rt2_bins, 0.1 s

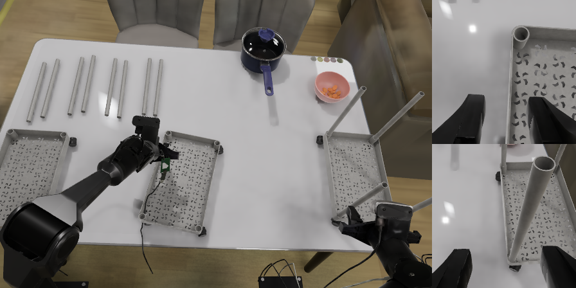R 217 -384 248, 76 -6 -65, -4 -100 4, 50. L 414 130 104, 52 -4 -85, -12 -99 -2, 30. Camera -3 -2 919, 48 -4 -88, 5 -100 8

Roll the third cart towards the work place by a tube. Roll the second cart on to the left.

0 128 126 129 127 125 127 114 127 128 128 128 128 127 174
